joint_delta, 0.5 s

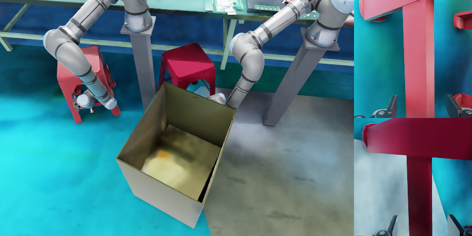R joints 30 -212 -42 -15 55 0, -33 158 136, 49 29 -82, 72 40 57, 66. L joints 53 -203 -79 -8 61 37, -103 887 157, 52 21 -83, 78 28 56, 66. Camera -1091 153 1555, 56 5 -83, 11 -99 1

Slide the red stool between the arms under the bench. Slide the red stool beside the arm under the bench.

R502501499496496502459 L500502497502500500459
